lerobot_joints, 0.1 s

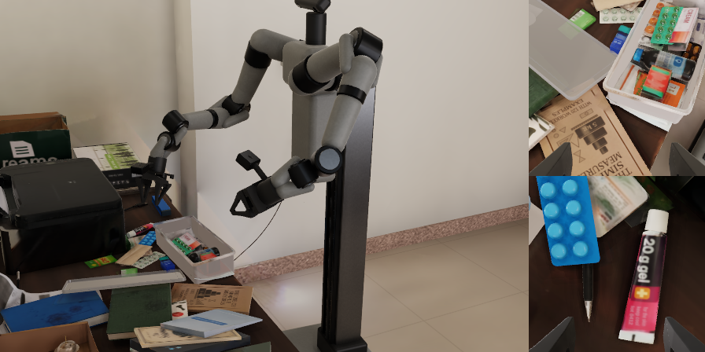R joints -15 25 -31 -108 -4 70 -35, 533 -79 102, 28 31 -91, 74 -67 0, 45. L joints 3 122 -34 -107 72 -40 -50, 388 400 250, 46 -67 -58, -82 -57 0, 50. Torso joints 693. Base. Camera 788 1720 832, -31 -89 -34, -94 33 0
{"right_j1.pos": -15.1, "right_j2.pos": 25.3, "right_j3.pos": -31.2, "right_j4.pos": -108.1, "right_j5.pos": -3.6, "right_j6.pos": 70.1, "right_j7.pos": -35.0, "right_grip.pos": 50, "left_j1.pos": 2.7, "left_j2.pos": 121.7, "left_j3.pos": -34.4, "left_j4.pos": -106.9, "left_j5.pos": 72.2, "left_j6.pos": -40.4, "left_j7.pos": -49.6, "left_grip.pos": 55, "t1.pos": 692.9, "forward.pos": 0.0, "left.pos": 0.0, "turn_left.pos": 0.0}

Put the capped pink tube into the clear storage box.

{"right_j1.pos": -14.0, "right_j2.pos": 24.4, "right_j3.pos": -29.2, "right_j4.pos": -108.5, "right_j5.pos": -3.5, "right_j6.pos": 72.2, "right_j7.pos": -33.2, "right_grip.pos": 52, "left_j1.pos": 2.7, "left_j2.pos": 121.7, "left_j3.pos": -34.4, "left_j4.pos": -106.9, "left_j5.pos": 72.2, "left_j6.pos": -40.4, "left_j7.pos": -49.6, "left_grip.pos": 55, "t1.pos": 692.9, "forward.pos": 0.0, "left.pos": -0.1, "turn_left.pos": 0.0}
